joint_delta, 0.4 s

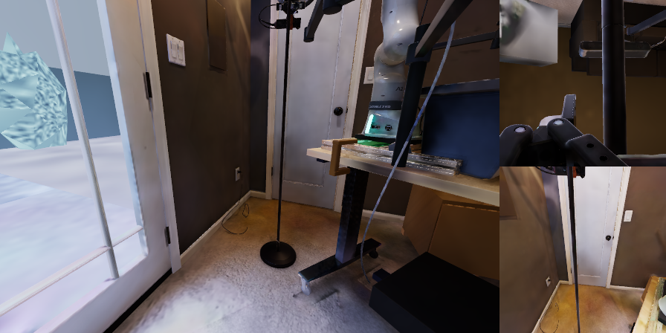R joints 45 5 -42 -87 56 48 -118, 362 243 1360, -71 55 -44, -61 -79 -1, 70. Camera -504 904 903, 85 -44 -28, -46 -89 0

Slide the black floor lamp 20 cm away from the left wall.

R410618492670576383502501
